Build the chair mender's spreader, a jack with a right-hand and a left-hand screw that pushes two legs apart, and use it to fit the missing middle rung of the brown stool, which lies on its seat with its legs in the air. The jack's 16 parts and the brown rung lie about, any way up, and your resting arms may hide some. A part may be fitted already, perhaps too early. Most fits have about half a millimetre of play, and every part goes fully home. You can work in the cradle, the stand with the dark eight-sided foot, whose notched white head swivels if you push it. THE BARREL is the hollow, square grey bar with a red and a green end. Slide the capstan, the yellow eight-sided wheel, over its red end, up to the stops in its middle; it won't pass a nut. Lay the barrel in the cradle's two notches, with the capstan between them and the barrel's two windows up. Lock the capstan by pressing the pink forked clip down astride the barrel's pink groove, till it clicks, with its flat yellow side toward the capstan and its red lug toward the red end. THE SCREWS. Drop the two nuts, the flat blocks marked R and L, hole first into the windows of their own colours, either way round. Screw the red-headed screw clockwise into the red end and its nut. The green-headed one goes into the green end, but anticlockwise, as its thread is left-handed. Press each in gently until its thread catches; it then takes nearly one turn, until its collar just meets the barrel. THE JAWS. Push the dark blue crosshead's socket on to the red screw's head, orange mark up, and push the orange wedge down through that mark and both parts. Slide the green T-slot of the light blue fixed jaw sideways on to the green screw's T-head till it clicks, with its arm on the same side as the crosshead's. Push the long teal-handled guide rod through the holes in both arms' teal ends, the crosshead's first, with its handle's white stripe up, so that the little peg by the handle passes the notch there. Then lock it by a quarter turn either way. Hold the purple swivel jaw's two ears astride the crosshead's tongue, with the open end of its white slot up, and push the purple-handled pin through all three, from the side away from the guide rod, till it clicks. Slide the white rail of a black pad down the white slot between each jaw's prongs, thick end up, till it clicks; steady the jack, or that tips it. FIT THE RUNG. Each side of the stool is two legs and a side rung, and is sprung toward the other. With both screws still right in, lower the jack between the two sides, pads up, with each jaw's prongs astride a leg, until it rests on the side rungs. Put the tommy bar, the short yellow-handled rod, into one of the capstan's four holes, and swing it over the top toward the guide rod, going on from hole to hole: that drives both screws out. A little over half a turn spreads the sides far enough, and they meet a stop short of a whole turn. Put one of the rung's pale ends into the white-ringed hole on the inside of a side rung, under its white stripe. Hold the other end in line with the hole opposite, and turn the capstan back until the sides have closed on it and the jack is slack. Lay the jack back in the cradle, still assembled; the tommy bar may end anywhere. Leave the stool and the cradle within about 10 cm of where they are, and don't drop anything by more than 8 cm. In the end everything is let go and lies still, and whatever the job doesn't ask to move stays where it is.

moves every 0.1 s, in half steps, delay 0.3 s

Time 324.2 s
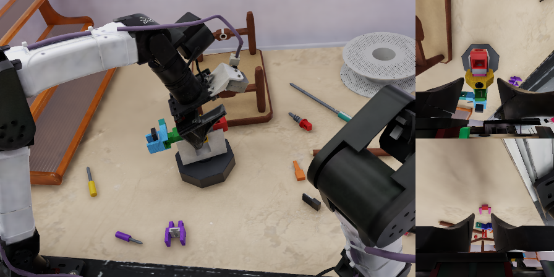C547 R570668341499600500419499441041 L472646395531595506522499402085

L511504506
L511502506505498497500
L511502506505498497500
L511502506505498497500
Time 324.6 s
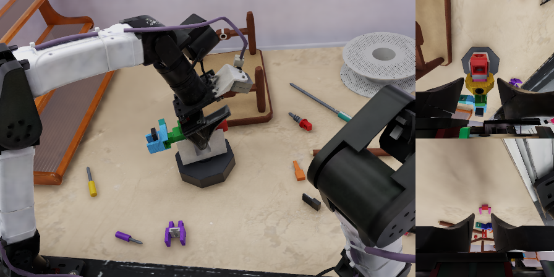C547 R570668341499600500419499441041 L474648395531595505522498403085

L509502506
L505504505
L500504502
L498504502
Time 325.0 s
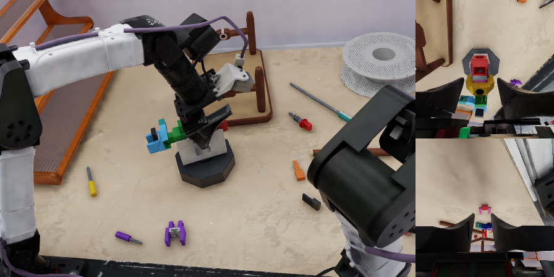C547 R570668341499600500419499441041 L475647396532595507523499403085

L496504499
L496504497
L496506497
L496504497
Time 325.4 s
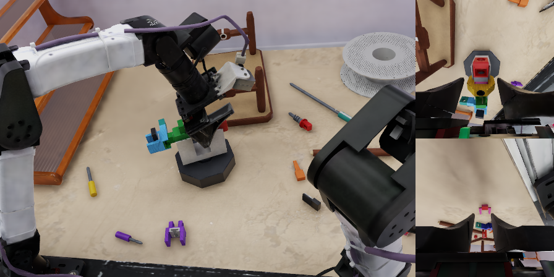C547 R570668341499600500419499441041 L476647396533594508523501403085

L496504497
L496504497
L496504497
L496504497
L496504497
L496504497
L496504497
L496504497
L496504497
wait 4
L500498500500500500461
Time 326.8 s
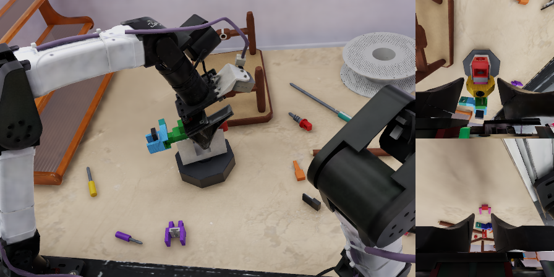C547 R570668341499600500419499441041 L475648396532594508523500403085

L500498500500500500461
L500498500500500500471
L499498504502500500487
L499498504502500500487
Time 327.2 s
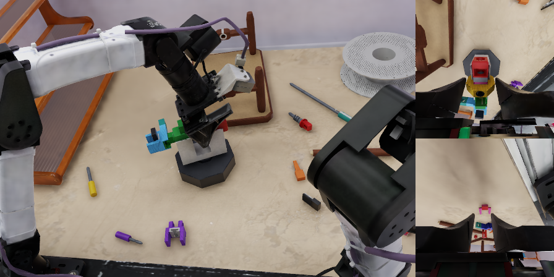C547 R570668341499600500419499441041 L475648396532594507523500403067

L499498504502500500487
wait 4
L500498502500514500490
L498500502500528500490
L498500500500544500490
L499498496500552500490
L498498498500560500490
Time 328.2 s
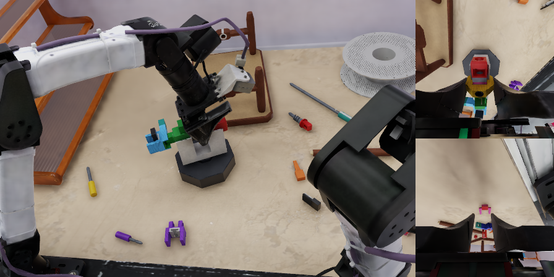C547 R570668341499600500419499441041 L475648396532594507522500402060

L496498497500564500490
L496498497500566500490
L496498499500566500490
L494498501500566500490
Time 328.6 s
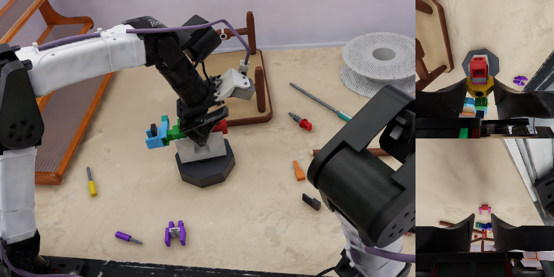C547 R570668341499600500419499441041 L475648395533594501503500400060

L494498501500566500490
L493498503500566498490
L493498505500566498490
L493498507500566498490
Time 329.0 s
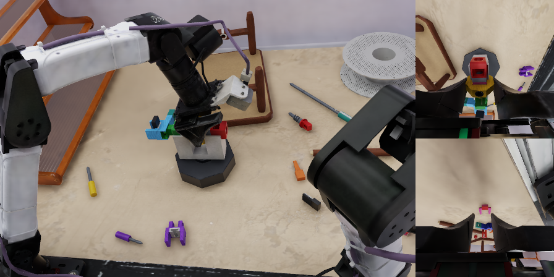C547 R570668341499600500419499441041 L475648394531595491477499403060

L490498508500566498490
L492498511503550496490
L494498511503536496490
L494498513503522496490
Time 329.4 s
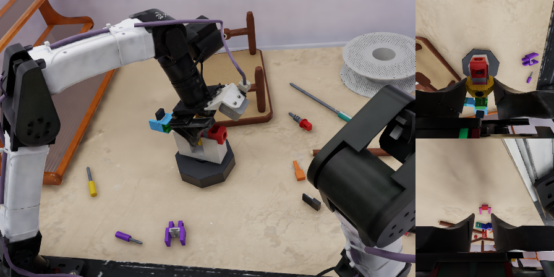C547 R570668341499600500419499441041 L475648393527594482452497412060

L495498515503514496490
L497498516503510496490
L497498516503508496490
L497498516503506496490
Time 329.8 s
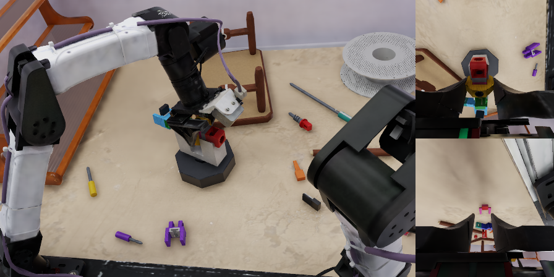C547 R570668341499600500419499441041 L475648392525594478440497420060

L497500514
L500500512
L500500510
L504500509
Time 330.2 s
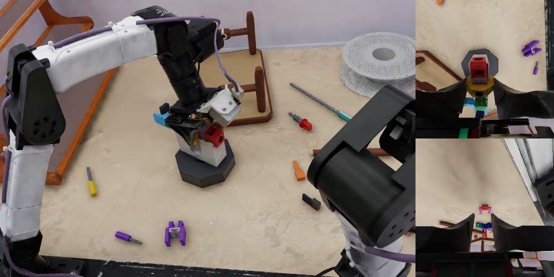C547 R570668341499600500419499441041 L474648392525594476437497422060

L504500509
L505500507
L505500507
L505500507
L504500501502500498490
L503498494500502500490
L503498492
L503498492
L503498492
L503498492500502500518
L503498492500502500518
L503498492500500500516
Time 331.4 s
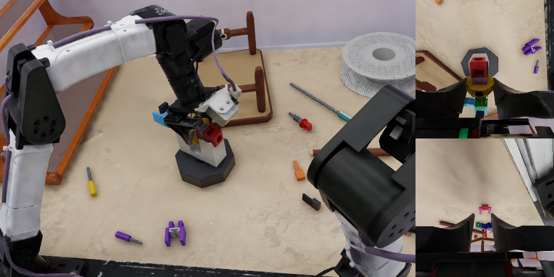C547 R570668341499600500419499441041 L474648393525594476437497423060

L502498480492498501500
L500498476490496500500
L498498477490496500500
L498498479492496501500
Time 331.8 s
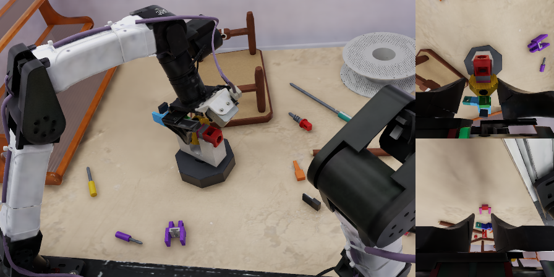C547 R570668341499600500419499441041 L474648395525595480435501424077

L497498481492496501500
L499498484492496501500
L498498487494498499500
L498498489
L495498493
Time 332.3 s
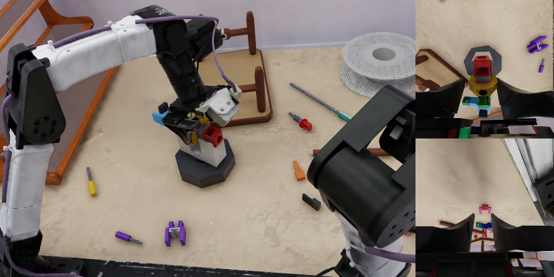C547 R570668341499600500419499441041 L474648395525594479436500423077

L495498495
L495500495
L494498497
L494498497
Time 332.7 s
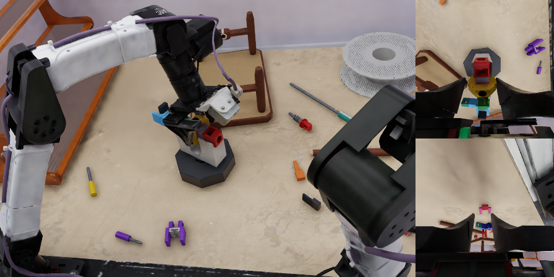C547 R570668341499600500419499441041 L475648394526594477437499423077

L498494500
L500494500
L500492500
L502494502
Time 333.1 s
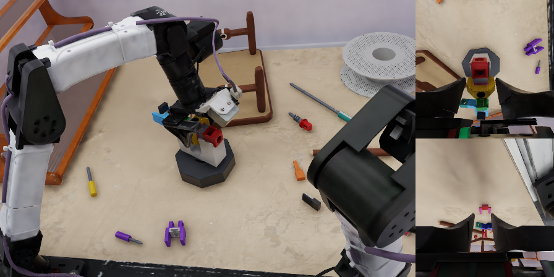C547 R570668341499600500419499441041 L474648393525594476437497423077

L500494502
L502494502
L502494502
L502496500
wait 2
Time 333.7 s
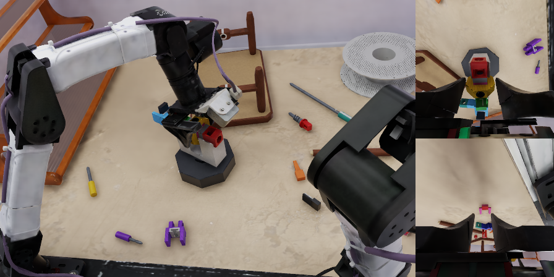C547 R570668341499600500419499441041 L474648393525594476437498423077

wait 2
R497506495500498500500 L509492494
R496510491500496500500 L517486487
R494514489 L521482484
R492514488 L520482491
R490522490497496504500 L517486497
R487526492497496504500 L513492498
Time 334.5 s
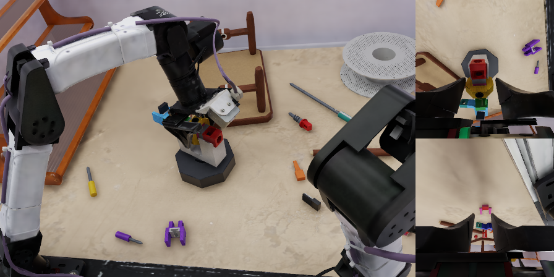C547 R571668340500600500419500441041 L475647392525594476436498423077

R487530492497496504500 L513494496499494504500
R485534491497496506500 L515496495
R485536491497496506500 L515498495
R487534492497498506500 L513506498499496506500
